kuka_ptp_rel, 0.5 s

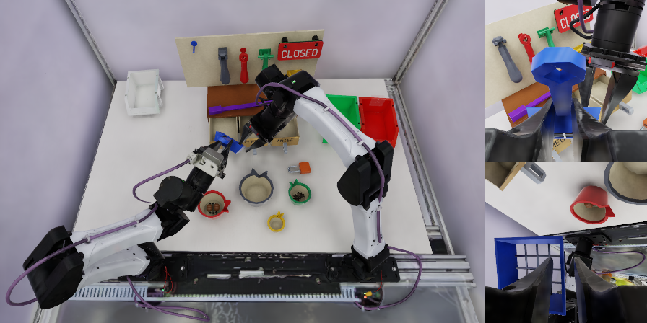R joints 35 118 122 -78 -21 80, 301 26 218, -2 45 -89, -67 -67 -32, 23. L joints -50 58 22 53 -17 19, 269 77 286, 81 -52 27, -47 -85 -22, 15. Camera -166 14 957, 49 3 -87, 1 -100 -3

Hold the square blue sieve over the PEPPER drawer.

R: PTP_REL {A1 0.12, A2 -0.55, A3 -0.92, A4 0.80, A5 0.12, A6 0.48}
R: GRIP(22.4)
L: PTP_REL {A1 0.00, A2 0.00, A3 0.00, A4 -0.09, A5 0.00, A6 0.00}
L: GRIP(0.0)
